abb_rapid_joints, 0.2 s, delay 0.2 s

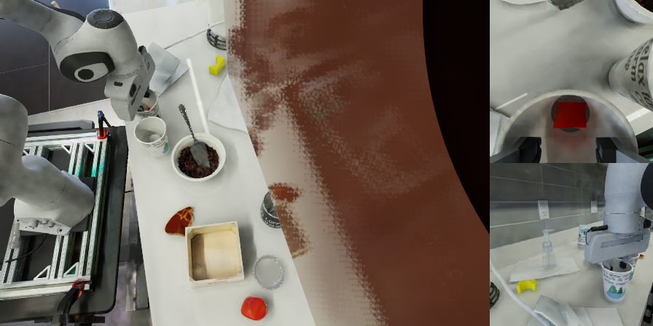R joints 2 -21 50 -164 31 147 84, 244 245 107, 0 1 -100, -28 -96 -1, 41. Camera 494 -353 844, 4 45 -89, 100 -8 0
MoveAbsJ [1.8,-21.4,50.1,-164.5,31.0,146.7,84.3], vmax, fine, tool0;
g_MoveTo 41.5;

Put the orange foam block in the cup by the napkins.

MoveAbsJ [6.3,-34.3,41.9,-162.2,30.2,131.2,82.5], vmax, fine, tool0;
g_MoveTo 33.7;
